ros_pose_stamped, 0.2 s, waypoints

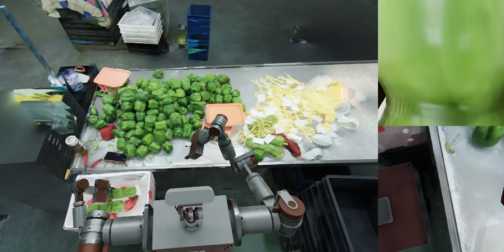R 431 -8 283, 11 47 -87, 97 -23 0, 83. L 320 528 -65, 10 -53 -84, -99 0 -11, 56. Camera -134 -2 1368, 57 -2 -82, -7 -100 -3
right_pose: {position: {x: 0.4310, y: -0.0082, z: 0.2833}, orientation: {x: -0.760, y: -0.599, z: -0.197, w: 0.155}}
right_gripper: {position: 0.0834}
left_pose: {position: {x: 0.3198, y: 0.5281, z: -0.0654}, orientation: {x: 0.668, y: -0.689, z: 0.234, w: 0.157}}
left_gripper: {position: 0.0561}

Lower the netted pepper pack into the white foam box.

right_pose: {position: {x: 0.4312, y: -0.0083, z: 0.2832}, orientation: {x: -0.760, y: -0.599, z: -0.197, w: 0.155}}
right_gripper: {position: 0.0839}
left_pose: {position: {x: 0.3197, y: 0.5279, z: -0.0690}, orientation: {x: 0.669, y: -0.689, z: 0.236, w: 0.152}}
left_gripper: {position: 0.0151}
